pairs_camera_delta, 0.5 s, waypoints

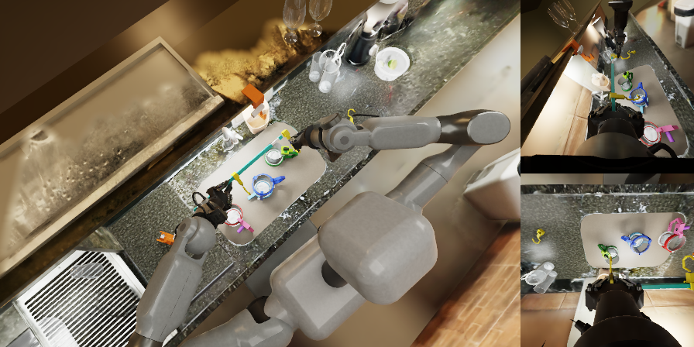R 111 -125 1089, -34 -8 94, -73 65 -21, 12. L -106 29 1020, 23 -50 83, 59 76 29, 12. Camera 1272, 0 -29 -96

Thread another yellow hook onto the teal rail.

R: position x=-2 y=+0 z=+0 rotation rx=+0.1 ry=-0.2 rz=+0.2 grip=-12 | L: position x=-1 y=+0 z=+0 rotation rx=+0.0 ry=+0.1 rz=+0.0 grip=-12
